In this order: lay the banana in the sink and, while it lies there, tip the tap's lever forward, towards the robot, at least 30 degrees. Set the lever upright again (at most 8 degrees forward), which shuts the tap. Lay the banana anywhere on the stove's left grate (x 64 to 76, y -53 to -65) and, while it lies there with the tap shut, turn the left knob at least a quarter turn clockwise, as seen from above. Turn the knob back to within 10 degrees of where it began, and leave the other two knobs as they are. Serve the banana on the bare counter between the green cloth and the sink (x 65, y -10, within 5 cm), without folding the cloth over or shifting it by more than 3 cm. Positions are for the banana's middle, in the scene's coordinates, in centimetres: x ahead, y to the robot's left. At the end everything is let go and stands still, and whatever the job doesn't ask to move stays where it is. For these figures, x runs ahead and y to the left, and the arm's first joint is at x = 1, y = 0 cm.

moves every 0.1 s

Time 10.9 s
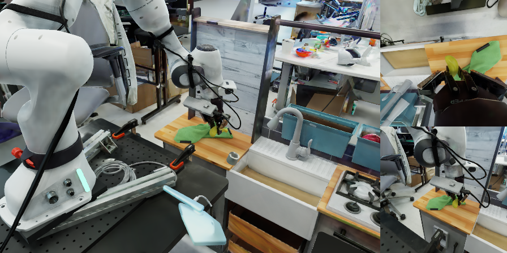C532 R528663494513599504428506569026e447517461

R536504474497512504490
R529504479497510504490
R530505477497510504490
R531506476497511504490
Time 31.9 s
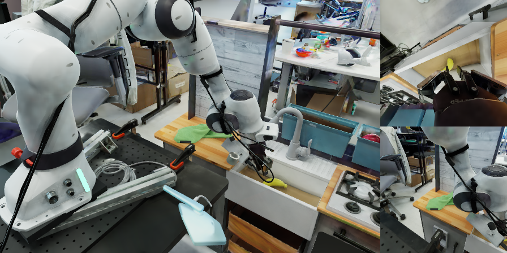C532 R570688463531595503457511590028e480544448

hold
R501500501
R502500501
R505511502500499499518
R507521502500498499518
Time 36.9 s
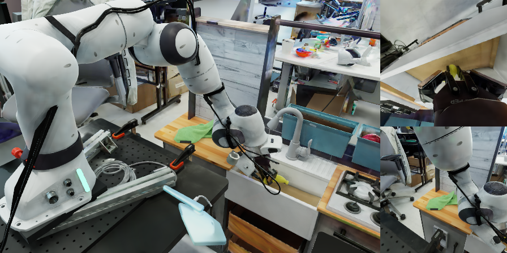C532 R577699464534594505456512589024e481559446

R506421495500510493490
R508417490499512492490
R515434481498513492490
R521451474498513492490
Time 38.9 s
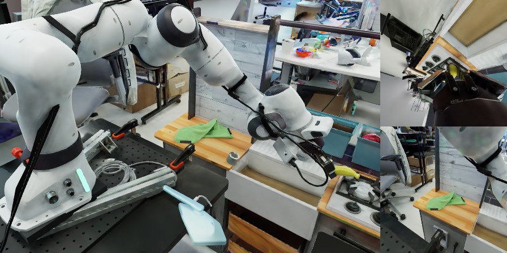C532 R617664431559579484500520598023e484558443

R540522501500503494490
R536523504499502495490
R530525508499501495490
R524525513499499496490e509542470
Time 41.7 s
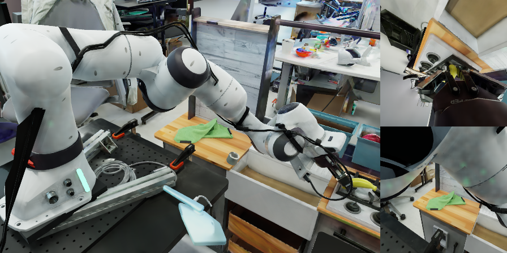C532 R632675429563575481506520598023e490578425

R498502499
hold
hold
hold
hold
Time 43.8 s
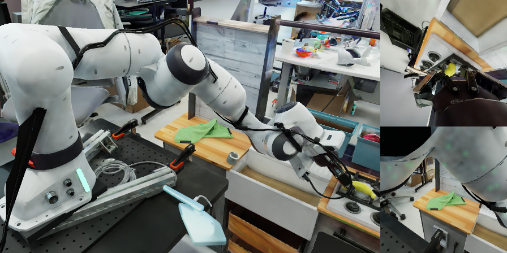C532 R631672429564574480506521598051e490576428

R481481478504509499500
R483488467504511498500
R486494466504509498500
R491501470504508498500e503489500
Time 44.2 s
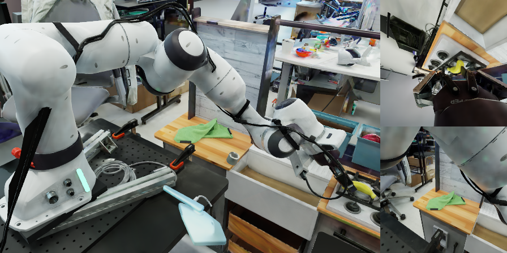C532 R628668421564573476516519597051e489570433

R495505477504507498500
R499507483504506498500
R503506487504505498500
R505506489503504498500
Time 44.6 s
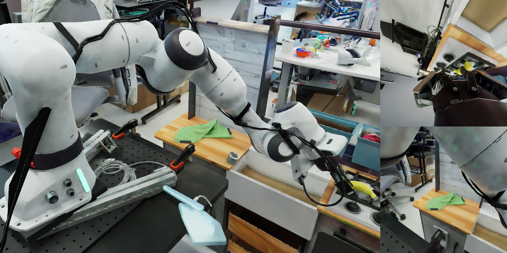C532 R627669416563573473523516596051e489569433

R506507489503503498500
R506509490502502498500e506507486
R507510490502502498500
R508510491502502498500
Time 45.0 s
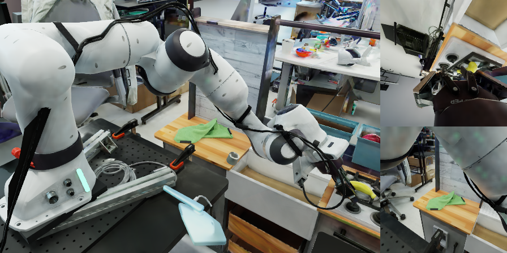C532 R628670413562573471527515595051e490570431

R508508495502501498500
R507507499
R507506501
R506505502
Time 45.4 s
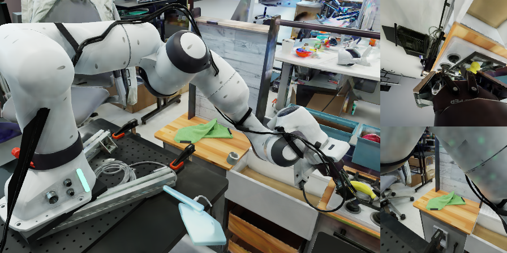C532 R628671411562573471528513595051e491570430

R506505501
R506505501
R505505500
R504504500
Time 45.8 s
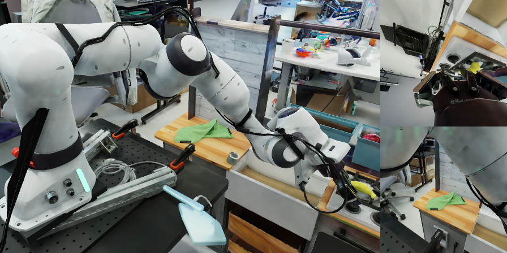C532 R629672412563573472528513595051e491572429

R503502500
R502500501
R501498501
R500498501
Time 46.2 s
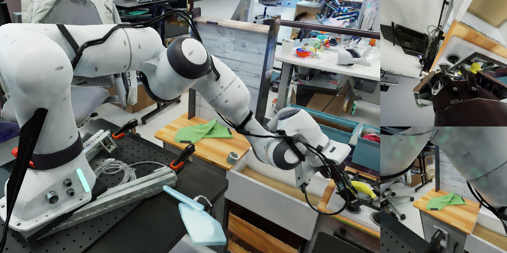C532 R630672412563572472527513595051e491573428

hold
hold
hold
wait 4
R499502499500500500468
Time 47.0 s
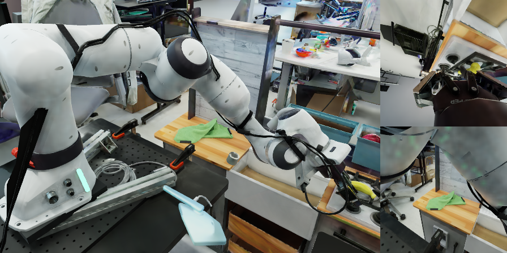C532 R630672412563572473527513595049e491573428

R499505500500500500468
R499506500500500500470
R499509500500500500479
R500511500500500500488
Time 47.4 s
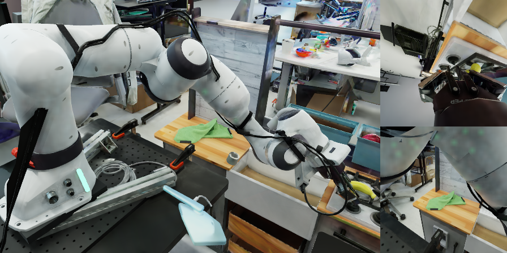C532 R629673412563572472528512595019e491573428

R500510501
R501508502e503504492
R502506502e503503493
R503504502
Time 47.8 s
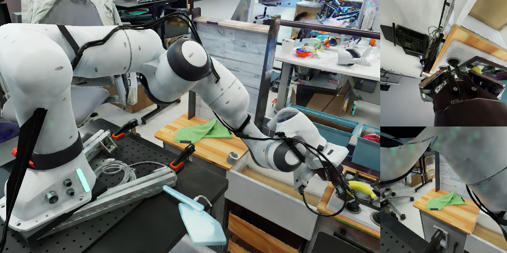C532 R629675411563572471528514595018e491574427

R503502502
R503502503
R502503503
R501503502
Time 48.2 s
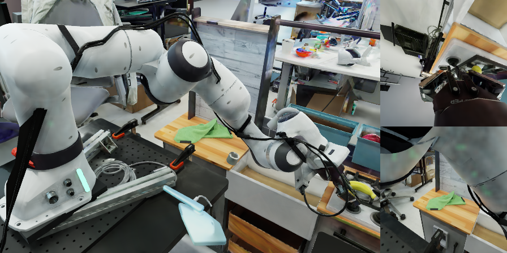C532 R630674412563572472528513595018e492574426

R500504501
R500503501
hold
hold
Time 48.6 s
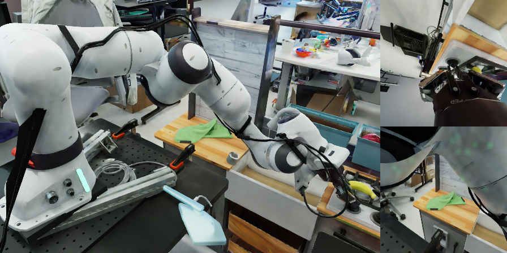C532 R630675412563572473527512595018e492575426

hold
R500499500501501499500e500498501
R499498500505506498500e500498502
R499498500511512496500e500497502
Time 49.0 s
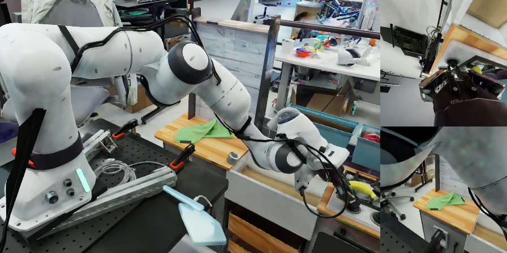C532 R630675412564572473530510595018e492575425

R498498500516518494500e500496503
R498497500520522492500e499495504
R497496501522524491500e499494505
R497496501521524491500e499494506
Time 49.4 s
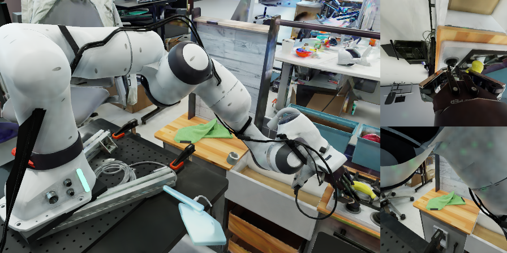C532 R630675411564572473548490587018e492575425

R496496502519522493500e499493507
R495497502514516495500e498493508
R495498503509510497500e498493508
R494498502505506499500
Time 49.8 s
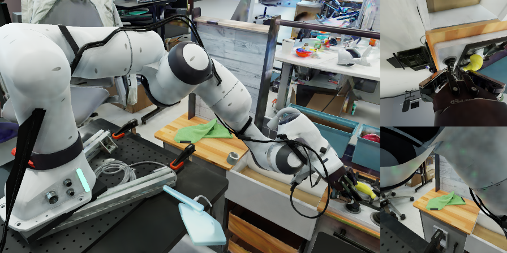C532 R631675411564572473559475577018e492575425

R494498502503504500500
R494498502501503501500
R494498502
R494498502
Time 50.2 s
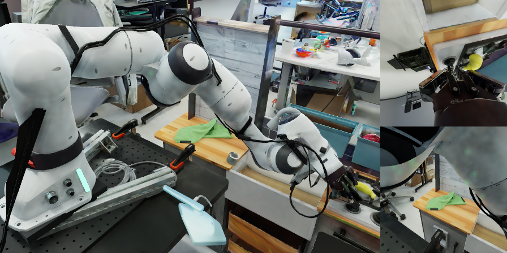C532 R631675412565572474560474575018e492575425

R494498502
R495499501
R496499500
R498499499
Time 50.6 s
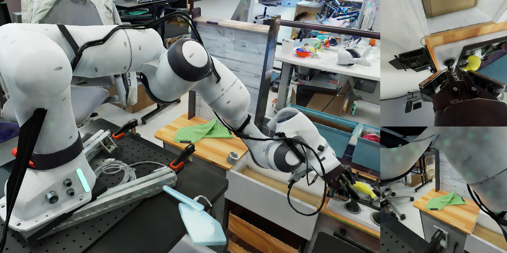C532 R629675413564572473561474575018e492574427

R499499497
R501499496
R501499496
R502500497
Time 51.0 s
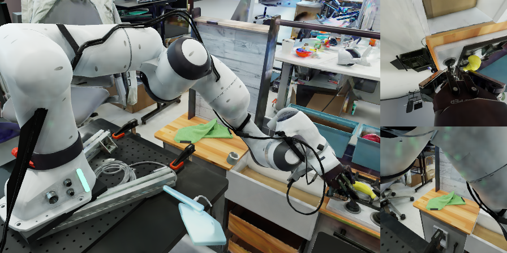C532 R629674412563573472562474574018e491573428

R502500498
R502499498
R502499499
R502499499
R502499499
R502499499501500499500e501501498
R502499499503503498500e501501498
R502500499507507496500e501501498
R502500501512512494500e501501498
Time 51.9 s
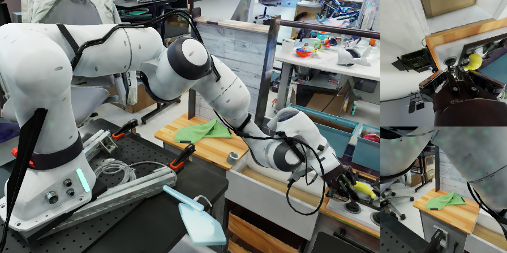C532 R629674411563573472564471571018e492573427

R502500502516517492500e501501498
R502500502520521491500e500501499
R502500503522524490500e500501499
R501500503524526489500e500501499
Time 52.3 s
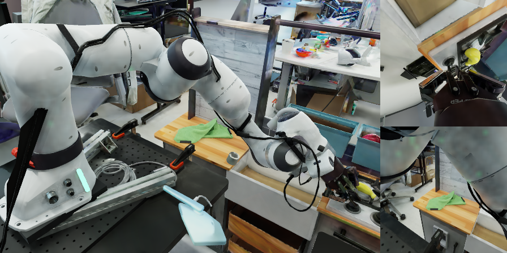C532 R629674411563573473574455550018e492573427

R501501503525527489500e500501499
R501501502525527489500e500501499
R501501502524526489500e500501499
R501501503522525490500e500501499
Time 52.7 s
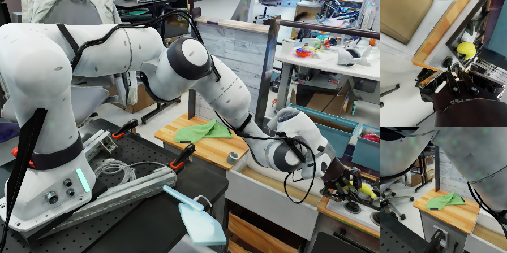C532 R629674411563572473577439517018e492573427

R501501503520522491500e500501499
R501501504516517493500e500501499
R501501504511512495500e500501499
R501501504507507497500e500501499
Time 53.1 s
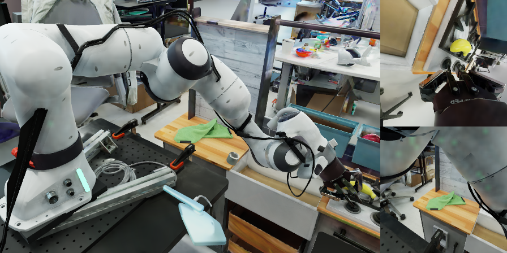C532 R629674411563572473574433496018e492573427

R501501504505504498500
R501501504503503499500
R501501504503502499500
R501501504502502499500
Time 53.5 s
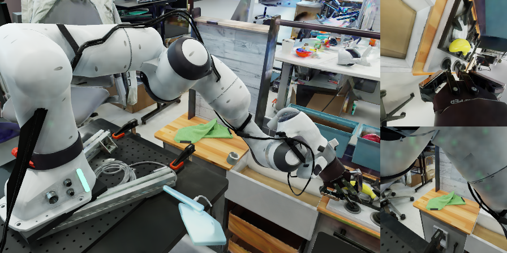C532 R629674411563572473574433493018e492573427

R501501504
R501501504
R501501504
R500501503
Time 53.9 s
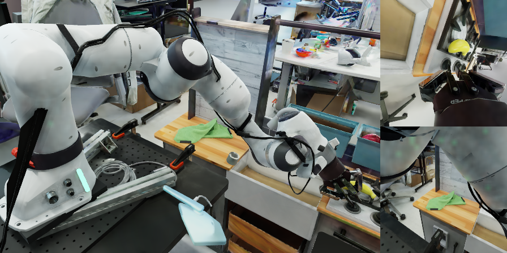C532 R629674412563572473573433491018e492573427

R500502502
hold
hold
hold
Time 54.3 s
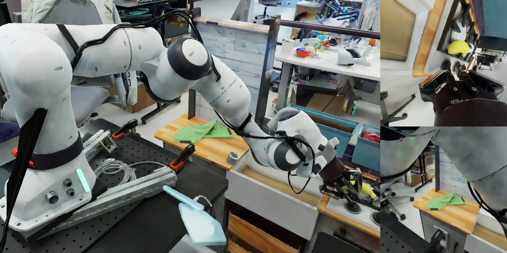C532 R630674412563572473573433491018e492573427

R500502499
R500502499
R500501499
hold
R500500498
R500500498
R500500498499499500500e500500499
R500501498497496501500e500500499
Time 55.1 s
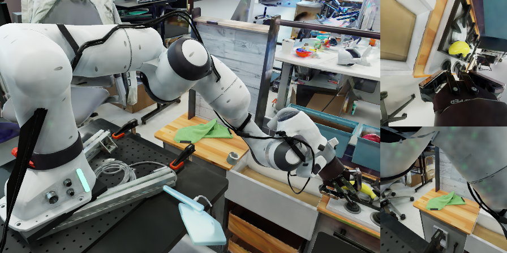C532 R630674413563572473573433492018e492573427

R500501498494493502500e500501499
R500501498490488504500e500501499
R500501498486484506500e500501499
R500501497483480507500e500501499
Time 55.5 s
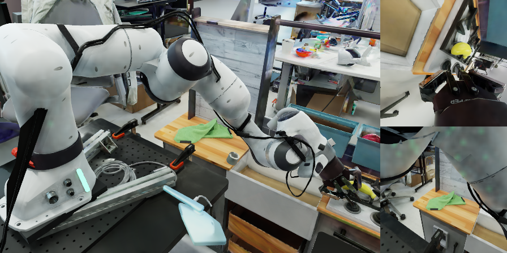C532 R630674413564572473576435506018e492573427

R499502497480477509500e500501498
R499502496478475509500e501501498
R499502496477474510500e501501498
R500502496476473510500e501501498
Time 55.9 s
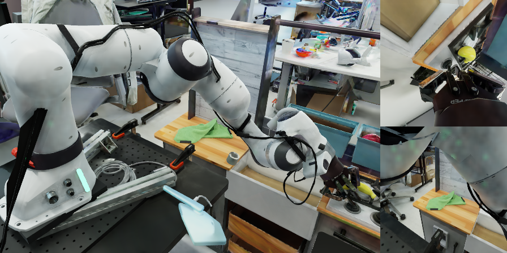C532 R629674413563572473576447536018e492573427

R500502495476472511500e501502497
R500501496476472510500e501502497
R501501497477473510500e501501497
R501501497479475509500e501501497
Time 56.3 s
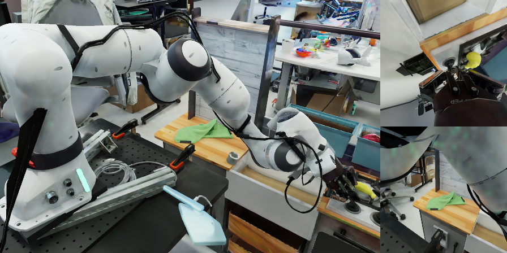C532 R629675412563572472567467566018e491574427

R501500497481478508500e501501497
R502500498484480507500e501501497
R502499499487484505500e501501497
R503498499491488504500e502500497
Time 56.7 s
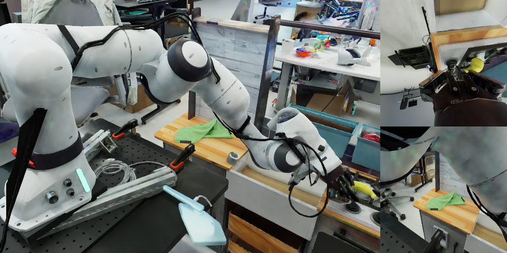C532 R629676411563572472557483581018e491574427

R503498500495492502500e502500497
R503498500497495501500
R503497500499497500500
R503497500
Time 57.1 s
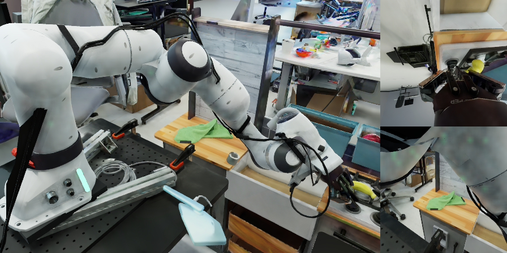C532 R629676411563572472554486583018e491574427

R503497500
R503497500
R503498500
R502498500
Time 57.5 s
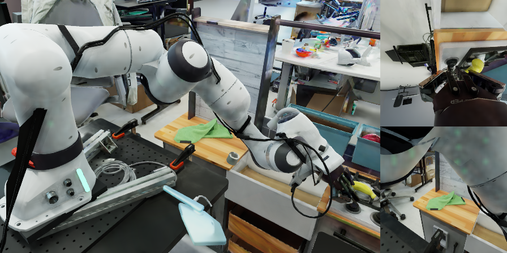C532 R629675411563572472553487584018e492574426

hold
hold
R499501501
R499502501
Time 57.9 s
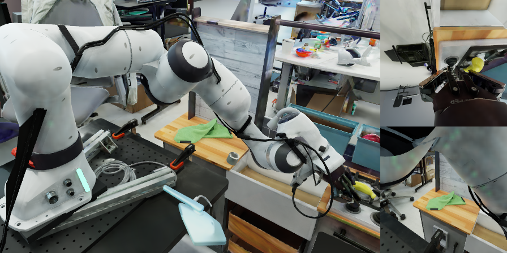C532 R630675411564572472552486584018e492574426

R499502501
R499502501
hold
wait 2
R500500500499498501500e501499499
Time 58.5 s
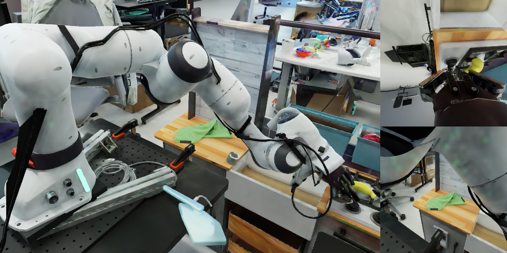C532 R629675411563572473552486584018e492574426

R500499500495494502500e501499500
R500499501491489504500e501498500
R500498501486485506500e500498501
R499498501483481508500e500497502
